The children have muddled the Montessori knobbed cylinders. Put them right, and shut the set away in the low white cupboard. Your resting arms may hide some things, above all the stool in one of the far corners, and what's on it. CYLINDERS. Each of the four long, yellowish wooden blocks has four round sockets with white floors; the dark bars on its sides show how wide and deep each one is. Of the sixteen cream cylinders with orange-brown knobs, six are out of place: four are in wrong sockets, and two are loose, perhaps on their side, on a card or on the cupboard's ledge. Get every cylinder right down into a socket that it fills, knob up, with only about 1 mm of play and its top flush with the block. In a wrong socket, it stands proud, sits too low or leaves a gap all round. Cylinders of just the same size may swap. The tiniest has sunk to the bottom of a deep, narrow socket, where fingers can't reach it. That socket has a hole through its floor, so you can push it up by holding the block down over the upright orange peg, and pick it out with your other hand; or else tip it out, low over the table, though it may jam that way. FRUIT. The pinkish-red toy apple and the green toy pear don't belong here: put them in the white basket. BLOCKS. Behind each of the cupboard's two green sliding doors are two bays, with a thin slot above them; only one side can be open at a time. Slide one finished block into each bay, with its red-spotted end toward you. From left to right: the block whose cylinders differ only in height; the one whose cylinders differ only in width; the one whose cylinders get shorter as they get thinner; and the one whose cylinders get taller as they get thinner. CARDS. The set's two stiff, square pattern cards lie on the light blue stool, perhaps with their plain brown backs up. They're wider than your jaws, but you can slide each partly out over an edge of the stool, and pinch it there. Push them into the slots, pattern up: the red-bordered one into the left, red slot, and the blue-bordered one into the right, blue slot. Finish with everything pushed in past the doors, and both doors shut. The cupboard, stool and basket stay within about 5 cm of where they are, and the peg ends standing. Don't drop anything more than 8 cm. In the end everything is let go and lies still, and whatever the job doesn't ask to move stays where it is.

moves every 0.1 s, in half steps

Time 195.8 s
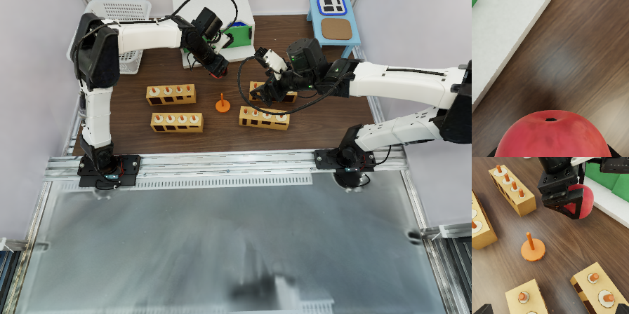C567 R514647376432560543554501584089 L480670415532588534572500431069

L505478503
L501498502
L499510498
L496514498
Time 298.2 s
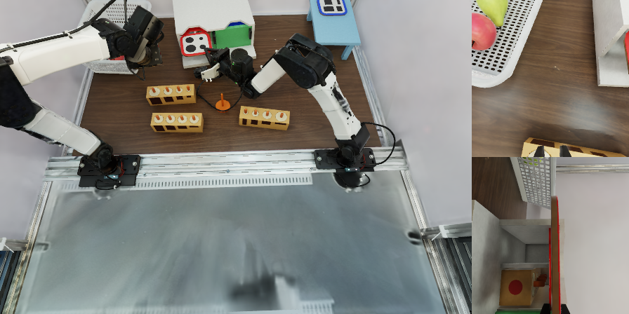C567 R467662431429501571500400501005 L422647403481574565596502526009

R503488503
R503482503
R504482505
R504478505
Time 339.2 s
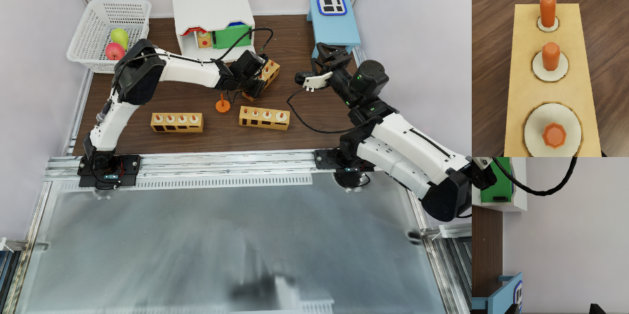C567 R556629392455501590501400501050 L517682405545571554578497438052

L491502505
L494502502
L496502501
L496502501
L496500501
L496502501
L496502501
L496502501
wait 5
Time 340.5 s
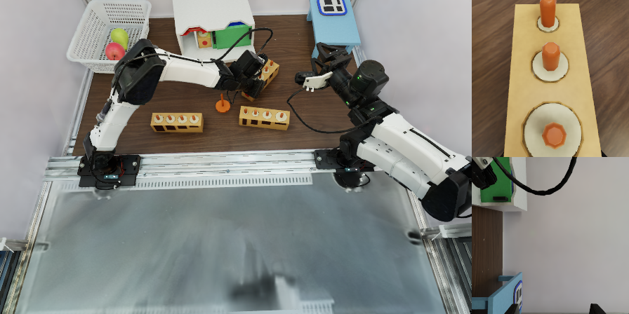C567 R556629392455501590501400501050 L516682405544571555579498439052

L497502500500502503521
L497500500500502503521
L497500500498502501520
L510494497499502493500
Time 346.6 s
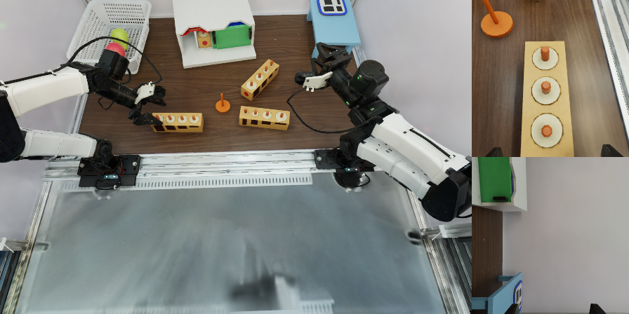C567 R556629392455501590501400501050 L435667361570571498499497400071

L501500504
L501500504
L501500504
L501500504
L501500504
L501500504
L501500504
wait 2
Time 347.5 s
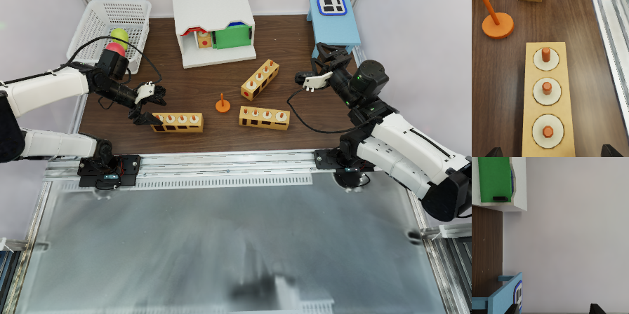C567 R556629392455501590501400501050 L435667361571571498499498400071

hold
hold
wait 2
L497522503
L494542505
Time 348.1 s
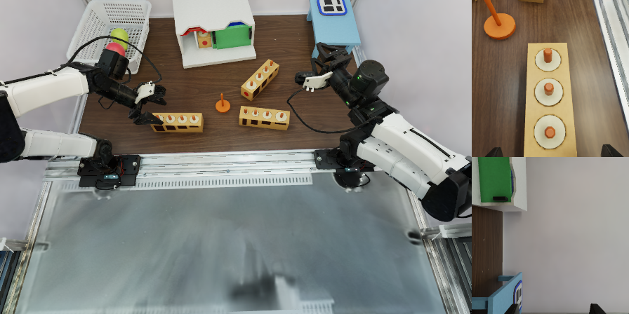C567 R556629392455501590501400501050 L435666361571571499500498400071

L494542505
L494546505
L498538510
L499540508
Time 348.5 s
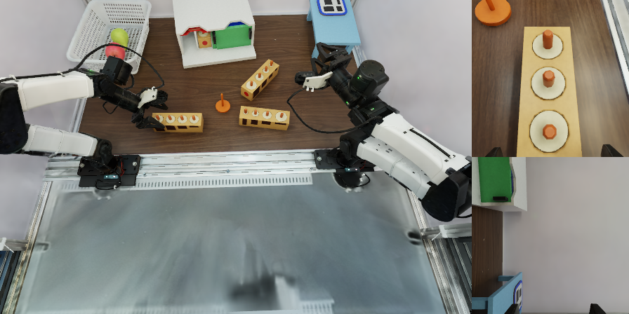C567 R556629392455501590501400501050 L435674361570571497500496400071

L500534506
L499528508
L499522508
L498524504
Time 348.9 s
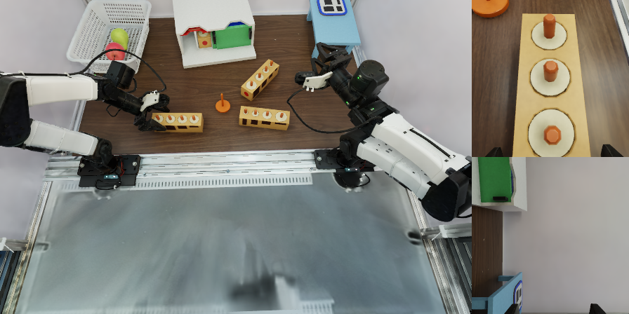C567 R556629392455501590501400501050 L435678362570571498500497400071

L497524503
L497524503
L497522503
L497516503
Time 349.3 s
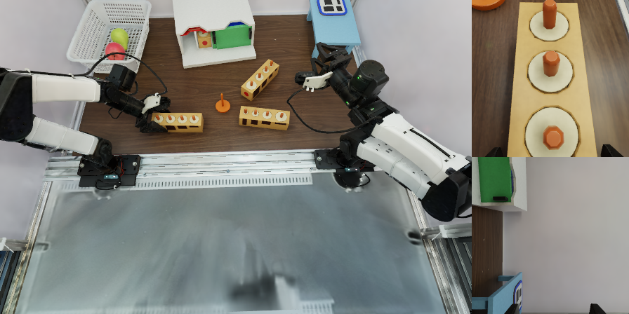C567 R556629392455501590501400501050 L435681361570571498500497400071

L497510503
L497506503
L497506500
L496506498
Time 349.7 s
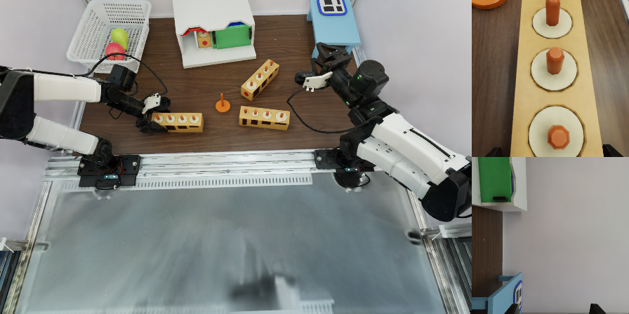C567 R556629392455501590501400501050 L435681362570571499500498400071

L497504497
hold
hold
hold
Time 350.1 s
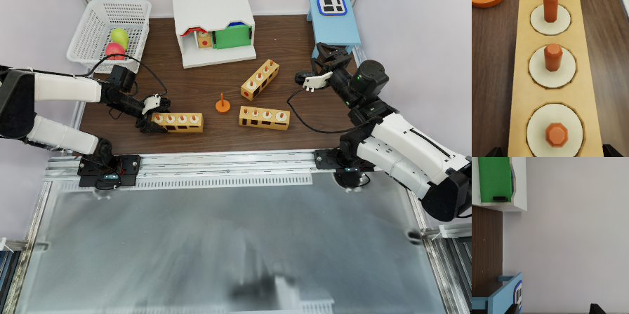C567 R556629392455501590501400501050 L434682362570571499500498400071

L502500499498498501460
L502500499498498501460
L502500499500498500460
L500500500500498500460
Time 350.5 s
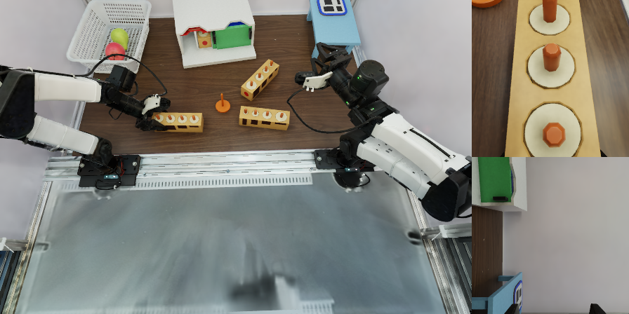C567 R556629392455501590501400501050 L434682362570571499500498400052

L500500500500498500460
L500500500500498500460
L500476500
L500452500
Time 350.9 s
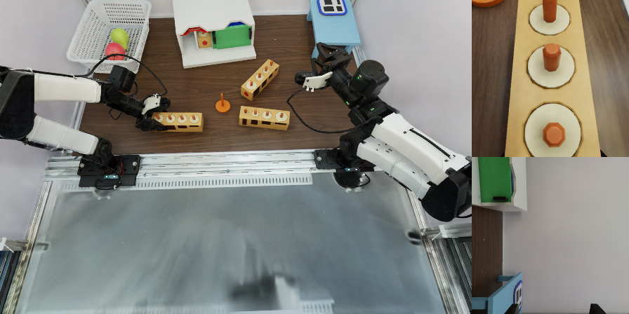C567 R556629392455501590501400501050 L434682362570572499501498400052

L500432500
L504416505
L510424515503502495490
L510444515503502495490
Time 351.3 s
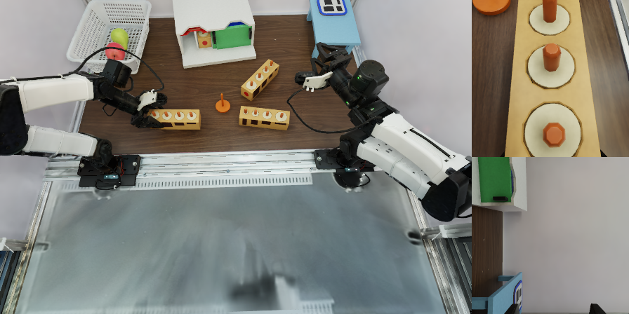C567 R556629392455501590501400501050 L433675361568573499502497400052

L511464509502504496490
L509470508503504495490
L512468514506502492490
L513466518508504491490
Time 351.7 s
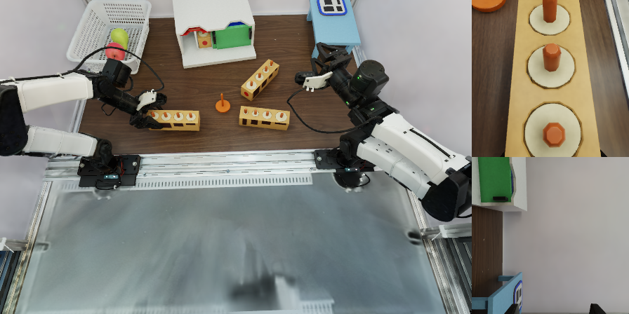C567 R556629392455501590501400501050 L433675360567574497502494400052

L514468520509504492490
L513474515506504492490
L509484505505504493490
L505494496
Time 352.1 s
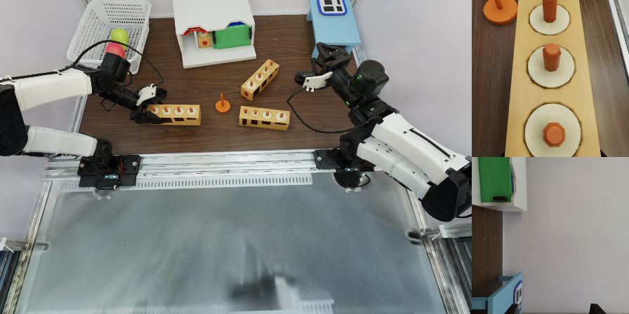C567 R556629392455501590501400501050 L434671363569573500502498400052

L505498493
L503498495
L503500495
L502500496
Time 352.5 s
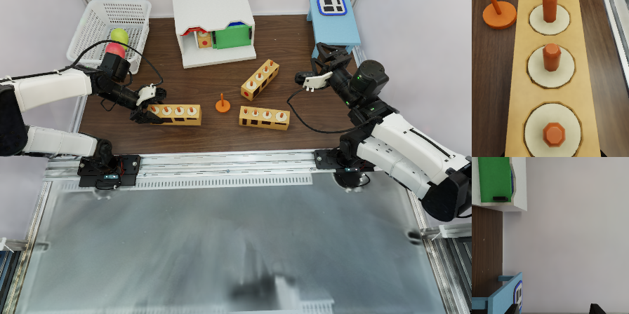C567 R556629392455501590501400501050 L434671363570572499501498400052

L500502497
L499504498
L497504497
L497504497
L497504497
L497504497
L497504497
L499504496
L500504497
hold
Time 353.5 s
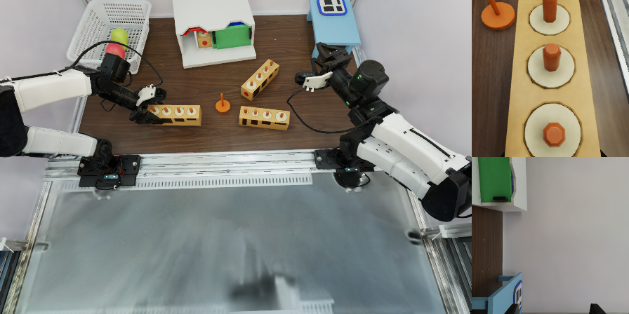C567 R556629392455501590501400501050 L434671362570571499500498400052

hold
hold
L505500509498488501490
L510498518498478501490
L517494533500462500490
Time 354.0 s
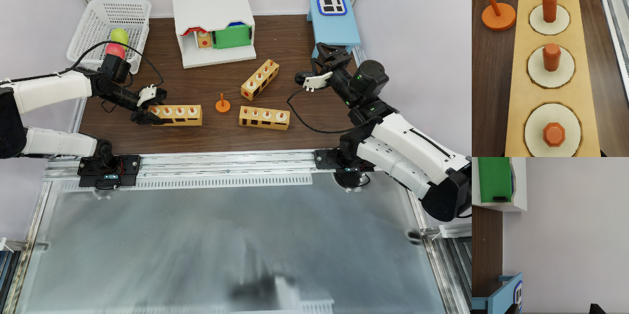C567 R556629392455501590501400501050 L435671362571571499502497400052

L521492550501450502490
L521492566504438505490
L520492577504432505490
L518492584507426505490
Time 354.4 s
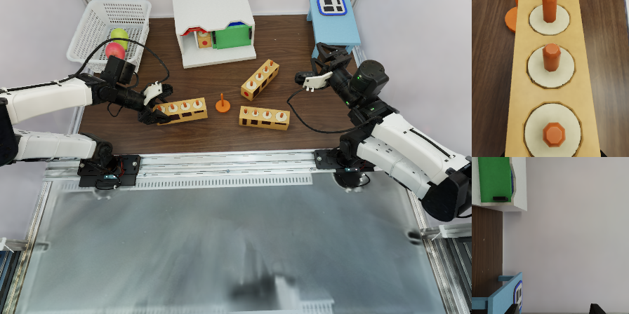C567 R556629392455501590501400501050 L439670364570571510520494402052

L516488591508424504490
L517482595511422504490
L517478601513420503490
L518476602514418501490
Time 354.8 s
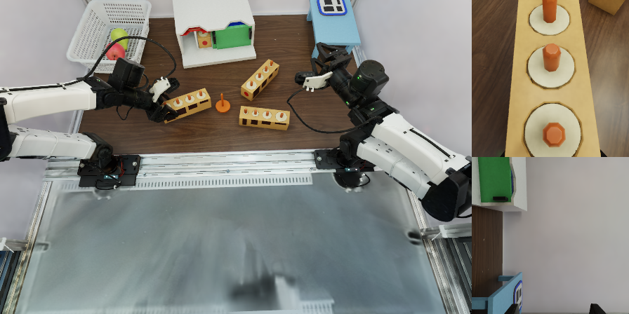C567 R556629392455501590501400501050 L443672369561575526547493412052

L517470608516416500490
L520456614522416498490
L526442622526414497490
L529434625529414494490
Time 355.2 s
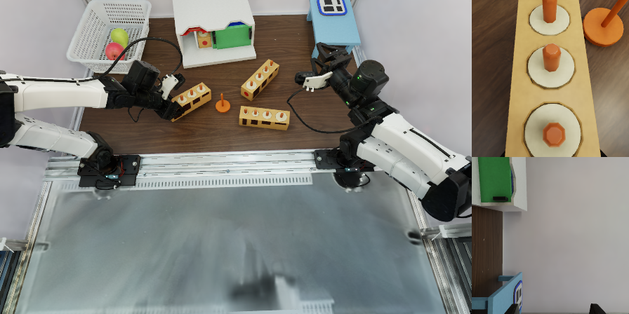C567 R556629392455501590501400501050 L445675374548580537568494427052

L529432622529414494490
L522436617529414494490
L517438614530414496490
L515442608529414497490
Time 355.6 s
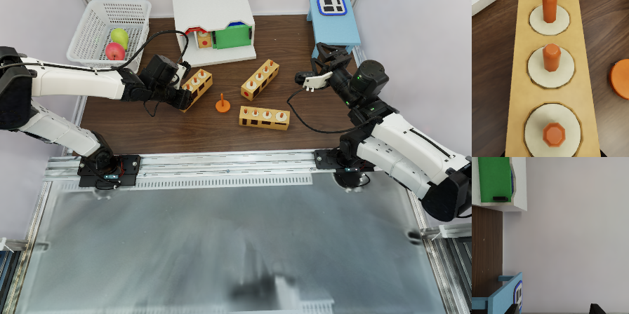C567 R556629392455501590501400501050 L452672384532579552587496452052

L508444603528414500490
L505446600527414501490
L502446595528414502490
L499448592528414505490
